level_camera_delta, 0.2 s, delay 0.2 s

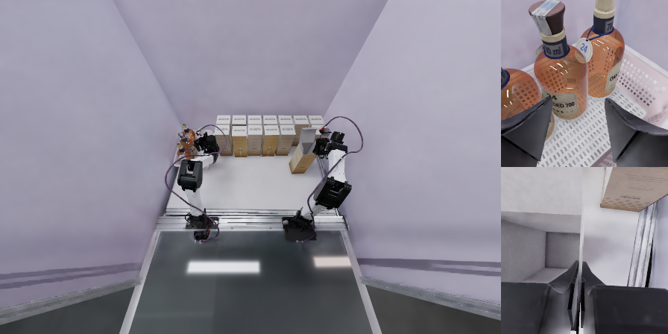R 433 729 580, -9 68 73, 100 3 9, 3. L -372 764 681, -82 4 57, 57 2 82, 61. Camera 956, 1 85 53, 100 -1 0

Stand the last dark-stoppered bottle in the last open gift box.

R497489501504501498497 L446487512501470502501
